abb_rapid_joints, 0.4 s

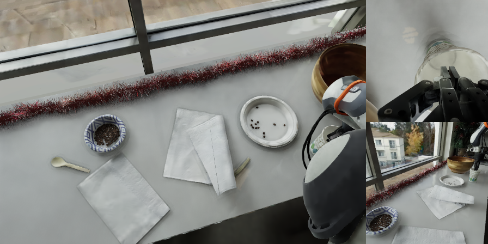R joints -43 22 -3 -115 1 137 -68, 425 -431 90, 0 0 -100, -38 92 0, 7. Camera 144 92 826, 45 -2 -89, -5 -100 1
MoveAbsJ [-42.8,21.7,-2.8,-114.6,1.2,136.9,-68.0], vmax, fine, tool0;
g_MoveTo 7.3;

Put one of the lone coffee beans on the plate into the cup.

MoveAbsJ [-42.8,21.9,-2.8,-114.6,1.3,137.1,-68.0], vmax, fine, tool0;
g_MoveTo 20.0;
